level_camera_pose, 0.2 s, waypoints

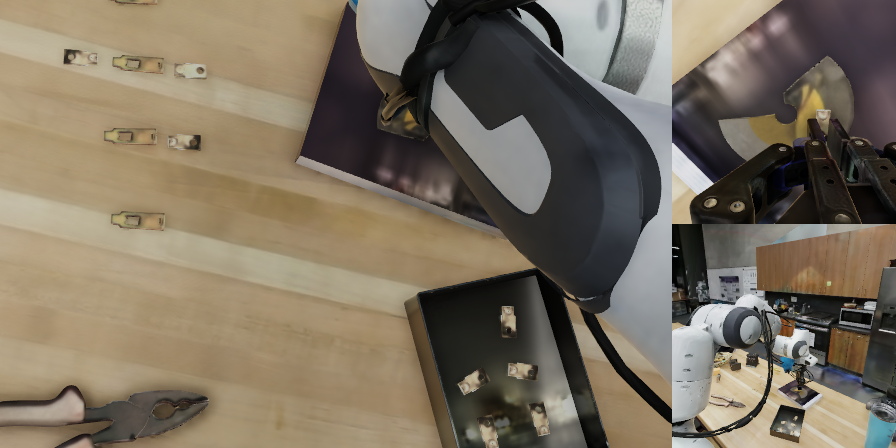R 262 660 327, 0 100 1, -63 0 78, 11. Camera 695, 25 92 29, 96 -26 0
R565665332500600501437500578011

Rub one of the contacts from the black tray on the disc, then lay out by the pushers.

R568666329500600499482501598000
